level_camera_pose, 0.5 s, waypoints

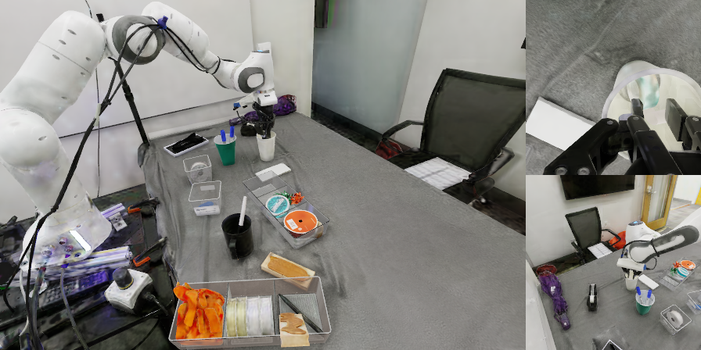R -19 519 1041, 0 100 0, 52 0 85, 25. Camera 621, -4 57 82, 100 7 0
R495630510500600500552500585025

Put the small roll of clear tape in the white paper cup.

R492604507500600500552500585069
